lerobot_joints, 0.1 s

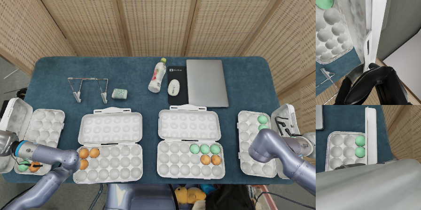R joints 36 -75 49 -92 26 110 -46, 349 -554 219, 48 -16 -86, -12 -99 11, 1, tips 7 99 108, -7 108 142, -17 76 98, -26 86 79, -42 85 69. L joints -24 -113 -62 -67 49 107 69, 363 566 208, 66 43 -62, 5 79 61, 1, tips 9 99 108, 36 106 139, 33 79 88, 40 87 67, 56 85 58. Camera 225 -19 858, 36 -1 -93, 0 -100 1
{"right_j1.pos": 36.0, "right_j2.pos": -75.2, "right_j3.pos": 48.7, "right_j4.pos": -92.0, "right_j5.pos": 25.6, "right_j6.pos": 110.4, "right_j7.pos": -45.8, "right_grip.pos": 1, "right_thumb_x.pos": 6.9, "right_thumb_y.pos": 98.7, "right_thumb_z.pos": 107.9, "right_index_x.pos": -6.9, "right_index_y.pos": 107.6, "right_index_z.pos": 142.2, "right_middle_x.pos": -16.6, "right_middle_y.pos": 75.6, "right_middle_z.pos": 98.4, "right_ring_x.pos": -26.4, "right_ring_y.pos": 86.1, "right_ring_z.pos": 79.4, "right_little_x.pos": -41.6, "right_little_y.pos": 84.8, "right_little_z.pos": 68.7, "left_j1.pos": -23.5, "left_j2.pos": -112.8, "left_j3.pos": -61.6, "left_j4.pos": -66.9, "left_j5.pos": 49.4, "left_j6.pos": 106.9, "left_j7.pos": 69.2, "left_grip.pos": 1, "left_thumb_x.pos": 8.9, "left_thumb_y.pos": 99.2, "left_thumb_z.pos": 108.4, "left_index_x.pos": 36.4, "left_index_y.pos": 105.8, "left_index_z.pos": 138.8, "left_middle_x.pos": 33.1, "left_middle_y.pos": 78.7, "left_middle_z.pos": 88.5, "left_ring_x.pos": 39.9, "left_ring_y.pos": 87.2, "left_ring_z.pos": 67.3, "left_little_x.pos": 56.4, "left_little_y.pos": 85.2, "left_little_z.pos": 58.2}

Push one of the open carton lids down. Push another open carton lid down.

{"right_j1.pos": 38.4, "right_j2.pos": -77.8, "right_j3.pos": 48.5, "right_j4.pos": -92.1, "right_j5.pos": 25.8, "right_j6.pos": 113.6, "right_j7.pos": -44.5, "right_grip.pos": 0, "right_thumb_x.pos": 6.9, "right_thumb_y.pos": 98.7, "right_thumb_z.pos": 107.9, "right_index_x.pos": -6.9, "right_index_y.pos": 107.6, "right_index_z.pos": 142.2, "right_middle_x.pos": -16.6, "right_middle_y.pos": 75.6, "right_middle_z.pos": 98.4, "right_ring_x.pos": -26.4, "right_ring_y.pos": 86.1, "right_ring_z.pos": 79.4, "right_little_x.pos": -41.6, "right_little_y.pos": 84.8, "right_little_z.pos": 68.7, "left_j1.pos": -22.3, "left_j2.pos": -111.3, "left_j3.pos": -64.8, "left_j4.pos": -80.0, "left_j5.pos": 45.1, "left_j6.pos": 109.5, "left_j7.pos": 76.3, "left_grip.pos": 0, "left_thumb_x.pos": 9.0, "left_thumb_y.pos": 99.2, "left_thumb_z.pos": 108.5, "left_index_x.pos": 36.4, "left_index_y.pos": 105.9, "left_index_z.pos": 138.8, "left_middle_x.pos": 33.1, "left_middle_y.pos": 78.7, "left_middle_z.pos": 88.5, "left_ring_x.pos": 39.9, "left_ring_y.pos": 87.2, "left_ring_z.pos": 67.3, "left_little_x.pos": 56.4, "left_little_y.pos": 85.2, "left_little_z.pos": 58.2}
